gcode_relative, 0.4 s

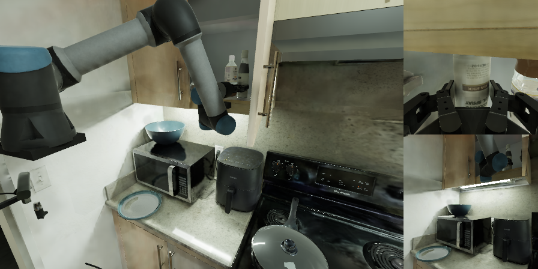R 679 -432 715, 86 -51 7, 52 86 -1, 50. Camera -307 -546 789, 90 30 -32, 32 -95 0

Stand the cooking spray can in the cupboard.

G91 G1 X-0.1 Y0.2 Z-0.7 A0.0 B0.0 C0.0 S78.4
